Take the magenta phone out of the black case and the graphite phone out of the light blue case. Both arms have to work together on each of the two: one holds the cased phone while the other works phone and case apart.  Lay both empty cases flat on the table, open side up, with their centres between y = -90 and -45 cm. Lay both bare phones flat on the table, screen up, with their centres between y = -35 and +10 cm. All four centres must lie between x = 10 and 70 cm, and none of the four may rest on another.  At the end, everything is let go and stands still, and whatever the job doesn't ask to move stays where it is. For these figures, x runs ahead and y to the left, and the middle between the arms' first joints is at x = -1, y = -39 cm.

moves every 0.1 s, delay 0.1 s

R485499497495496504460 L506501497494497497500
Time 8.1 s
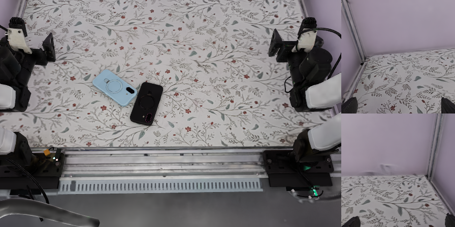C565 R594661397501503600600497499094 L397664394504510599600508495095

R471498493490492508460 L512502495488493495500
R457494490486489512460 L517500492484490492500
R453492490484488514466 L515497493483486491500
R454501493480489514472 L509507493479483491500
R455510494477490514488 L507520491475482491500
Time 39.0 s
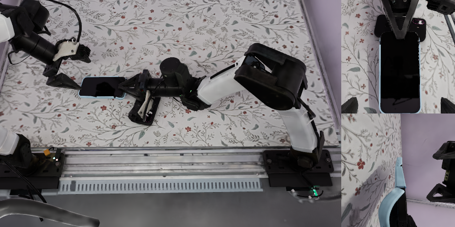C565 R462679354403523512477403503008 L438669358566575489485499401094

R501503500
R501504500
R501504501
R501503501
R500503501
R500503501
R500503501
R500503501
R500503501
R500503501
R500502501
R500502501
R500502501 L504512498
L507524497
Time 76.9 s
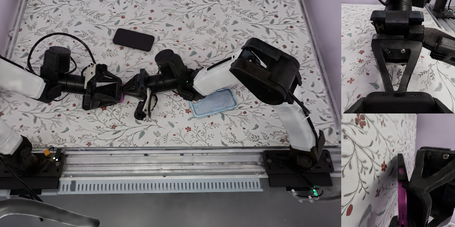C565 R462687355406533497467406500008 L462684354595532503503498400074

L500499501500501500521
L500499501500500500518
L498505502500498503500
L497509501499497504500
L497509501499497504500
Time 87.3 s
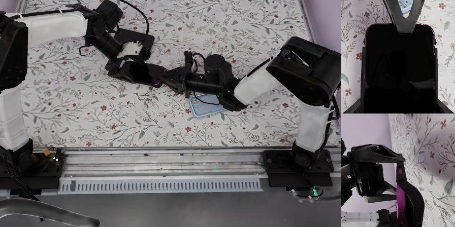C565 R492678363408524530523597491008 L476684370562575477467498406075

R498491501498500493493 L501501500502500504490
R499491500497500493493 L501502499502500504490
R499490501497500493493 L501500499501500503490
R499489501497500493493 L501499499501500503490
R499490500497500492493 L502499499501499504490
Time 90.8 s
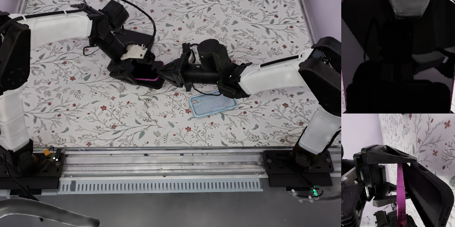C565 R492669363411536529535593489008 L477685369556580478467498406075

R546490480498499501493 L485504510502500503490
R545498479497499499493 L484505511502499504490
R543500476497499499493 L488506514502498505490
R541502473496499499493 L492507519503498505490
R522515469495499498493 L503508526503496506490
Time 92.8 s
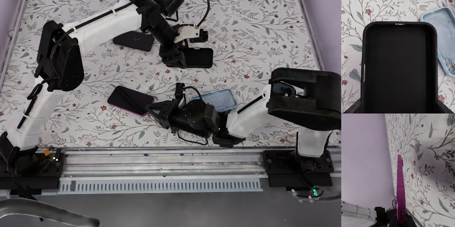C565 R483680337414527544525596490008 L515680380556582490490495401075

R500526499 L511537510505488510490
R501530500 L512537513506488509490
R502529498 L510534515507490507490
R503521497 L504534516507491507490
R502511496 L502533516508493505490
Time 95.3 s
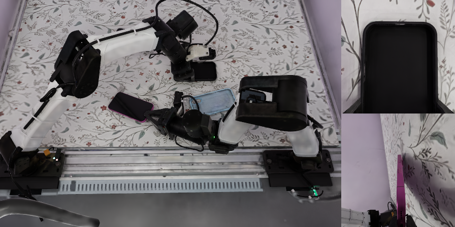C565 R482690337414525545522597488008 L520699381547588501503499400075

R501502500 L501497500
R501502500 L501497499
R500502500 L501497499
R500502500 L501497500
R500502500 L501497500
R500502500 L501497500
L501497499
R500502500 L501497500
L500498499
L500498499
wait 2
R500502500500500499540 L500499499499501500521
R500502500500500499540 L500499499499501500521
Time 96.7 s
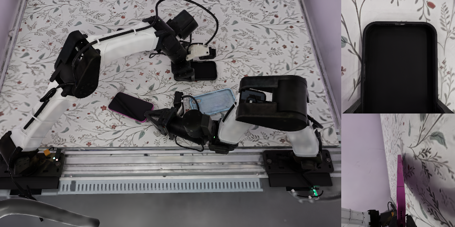C565 R482690337414525545523597488011 L521698381548588501503499400076

R500501500500500499538 L500499499499501500518
R500499500500500500508 L498502498
L497504498
R499497500 L498504498
R499497500 L498504498
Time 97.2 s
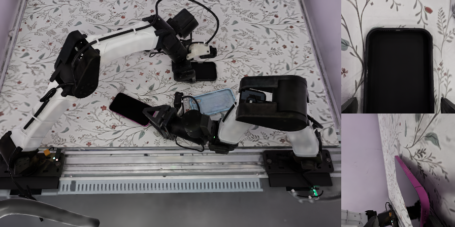C565 R483691336415527545524596488053 L521697381549587500503499400094

R499497500 L499503499
R498497501498500496500 L499503500
R497498502495500492500 L499503500
R496497502492500488500 L499498500
R493494502490500486500 L498493500
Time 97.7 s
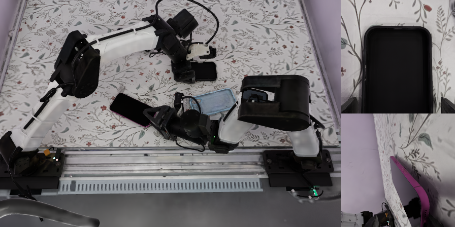C565 R483692336416533544530595487053 L521697381548588500503498400094

R497495501490501485500 L497488500
R503497499490501485500 L498483500
R511498497492502488500 L498478501
R516497496494502492500 L498473501
R515483495496502497500 L496465501
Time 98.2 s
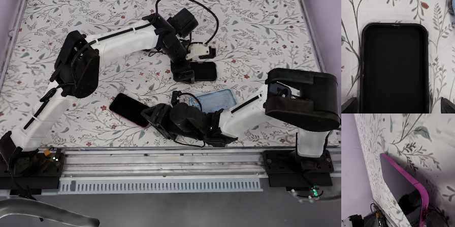C565 R483691335423550539545587479053 L520696380546589498503497400094

R515472494498502499500 L494458501502500497500
R516466494 L492451502502500497500
R517465494498502498500 L490444503503500497500
R515481497498502496500 L493447505504500496500
R512496498498502495500 L494455507504500495500
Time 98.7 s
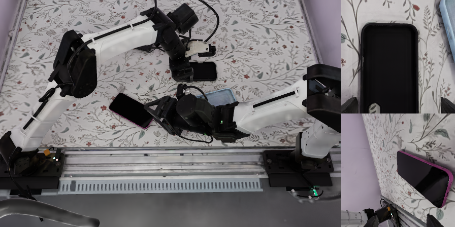C565 R486677334422548540543588478053 L518691379545589497502495400094

R508506499498502495500 L495465506503500496500
R506508499498502495500 L495473506503499497500
R504505500498502497500 L496475507503499497500
R503503500 L497476507503499496500
L498477507503499496500
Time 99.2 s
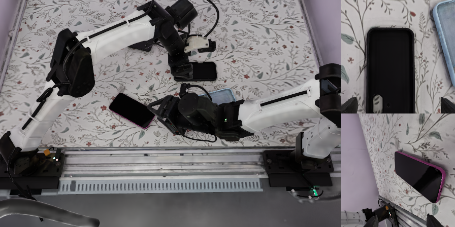C565 R489678333424552539546586477053 L517686379545589497502496400094

L499480505503500497500
R499497501 L500488502
R498495501
R498495501 L501506498
R498495501 L501507499
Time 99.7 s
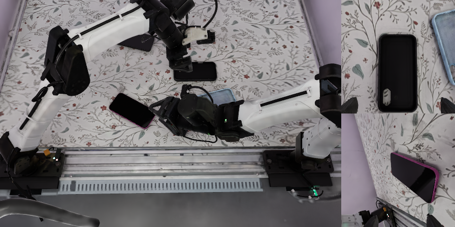C565 R489679333425553540547585475053 L517679381549587500502499400094

R498495501 L501507499
R498495501 L501506499
R498495500 L501507499
R498496500 L501507499
R499497500 L501507499
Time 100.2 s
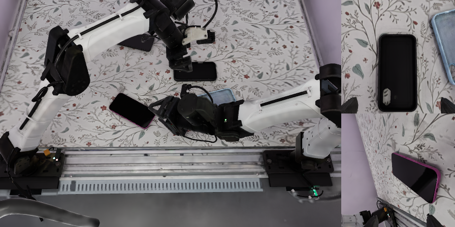C565 R489678333425553540547585475053 L517679381549587500502499400094

L501508499
L501508499
L501508499
L500507499
L499505499
L499502499
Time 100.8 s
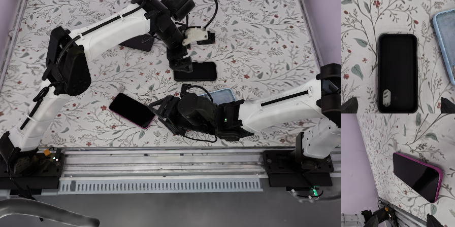C565 R489678333425553540546585476053 L517680381548588500502499400094

hold
hold
hold
hold
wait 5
L501498500
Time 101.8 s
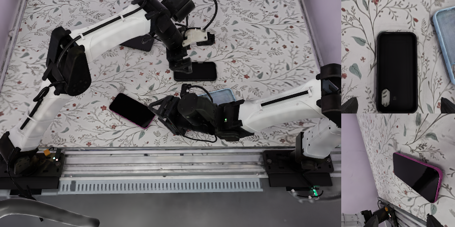C565 R489678333425552540546585476053 L517681381548588499502498400094

L501498500
L501498500
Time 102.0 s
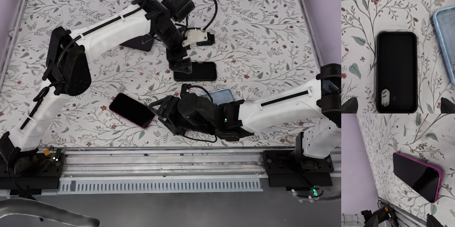C565 R489678333425552540546585476053 L517681381548588499502498400094

done
